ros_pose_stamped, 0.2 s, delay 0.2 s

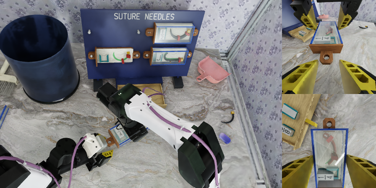R 315 -63 79, 13 -22 -97, -85 -53 1, 70. L 252 31 44, 47 -80 -39, -86 -51 1, 46. Camera -1 2 841, 51 -11 -85, -4 -99 11
right_pose: {position: {x: 0.3151, y: -0.0629, z: 0.0794}, orientation: {x: 0.866, y: -0.482, z: 0.111, w: 0.068}}
right_gripper: {position: 0.0703}
left_pose: {position: {x: 0.2518, y: 0.0311, z: 0.0439}, orientation: {x: 0.725, y: -0.410, z: 0.478, w: 0.279}}
left_gripper: {position: 0.0465}

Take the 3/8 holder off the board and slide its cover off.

right_gripper: {position: 0.0570}
left_pose: {position: {x: 0.2609, y: 0.0240, z: 0.0568}, orientation: {x: 0.713, y: -0.401, z: 0.500, w: 0.284}}
